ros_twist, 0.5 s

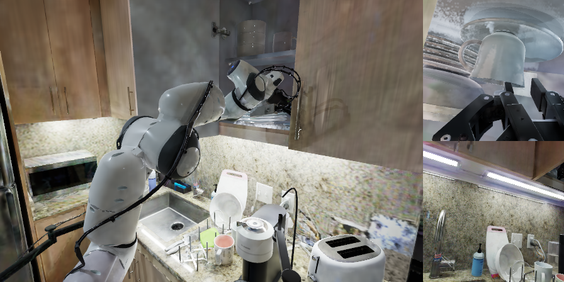R 670 -420 715, 58 -64 -50, 65 73 -18, 28. Camera -329 -386 800, 92 31 -22, 32 -95 0

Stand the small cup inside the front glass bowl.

twist: {linear: {x: 0.000, y: 0.001, z: 0.001}, angular: {x: 0.00, y: 0.00, z: 0.00}}
gripper: {position: 0.028}
